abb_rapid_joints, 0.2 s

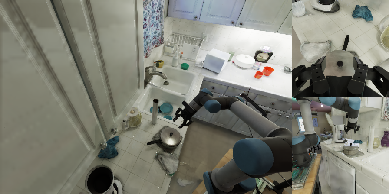R joints -215 -92 114 -89 -50 -123, 468 30 225, 12 69 -71, 99 -17 1, 56. Camera 156 572 1096, 54 -44 -72, -63 -77 0
MoveAbsJ [-214.7,-92.2,114.0,-89.4,-50.3,-123.4], vmax, fine, tool0;
g_MoveTo 55.6;

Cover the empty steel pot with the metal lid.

Stop;
